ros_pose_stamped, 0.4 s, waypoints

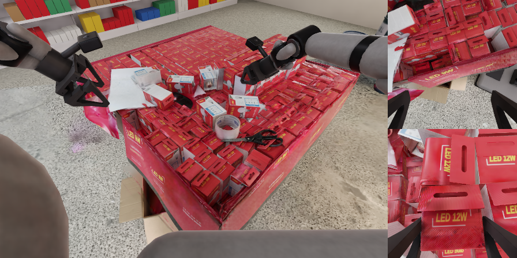R 699 -142 108, 52 37 -77, 58 -82 0, 60. L 471 298 213, 25 -52 -82, -90 -43 -1, 89. Base. Camera 68 61 500, 69 1 -73, 0 -100 -1
right_pose: {position: {x: 0.6991, y: -0.1420, z: 0.1084}, orientation: {x: -0.895, y: -0.285, z: -0.326, w: 0.104}}
right_gripper: {position: 0.0599}
left_pose: {position: {x: 0.4706, y: 0.2978, z: 0.2130}, orientation: {x: 0.805, y: -0.511, z: 0.256, w: 0.158}}
left_gripper: {position: 0.0890}
base: {forward: 0.0000, left: 0.0000, turn_left: 0.000}

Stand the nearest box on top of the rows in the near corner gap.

right_pose: {position: {x: 0.6991, y: -0.1400, z: 0.1124}, orientation: {x: -0.894, y: -0.286, z: -0.328, w: 0.106}}
right_gripper: {position: 0.0535}
left_pose: {position: {x: 0.4706, y: 0.2979, z: 0.2139}, orientation: {x: 0.807, y: -0.510, z: 0.256, w: 0.153}}
base: {forward: -0.0004, left: -0.0006, turn_left: 0.001}
